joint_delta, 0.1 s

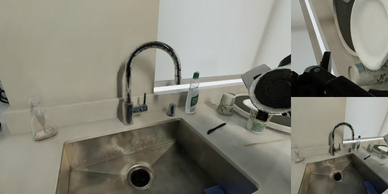R joints 11 -24 18 -161 -68 108 44, 387 -43 193, 39 -85 -37, -16 33 -93, 88. Camera 131 552 392, 84 -37 -39, -39 -92 4

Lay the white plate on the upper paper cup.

R499503499501498503502499
